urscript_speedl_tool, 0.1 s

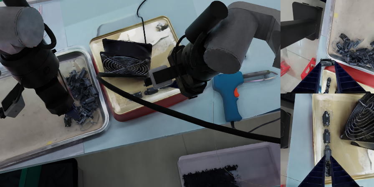R 76 774 303, -37 93 2, -35 -16 92, 14. L -158 739 216, 23 93 -29, -43 36 83, 33. Camera 855, 0 94 33, 100 0 0

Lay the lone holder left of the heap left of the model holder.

speedl(in_tool([-0.001, 0.000, 0.005, -0.02, 0.02, 0.02]), a=5) # right
rq_move(191) # right
speedl(in_tool([-0.001, -0.007, 0.003, 0.00, 0.00, 0.00]), a=5) # left
rq_move(201) # left
